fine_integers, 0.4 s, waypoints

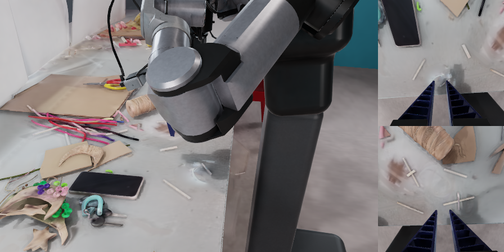R 236 -166 116, 9 2 -100, 2 -100 -2, 25. L 234 174 119, 7 -1 -100, -2 -100 1, 24. Camera 71 831 520, 16 -85 -50, -98 -19 0
23641,-16584,11607,-31225,-231,-1422,2498,23420,17385,11883,31260,-258,1137,2406

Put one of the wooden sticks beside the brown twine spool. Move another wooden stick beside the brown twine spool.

21420,-16262,11032,-31393,17,-60,1875,21657,16319,11261,31466,-65,153,1834
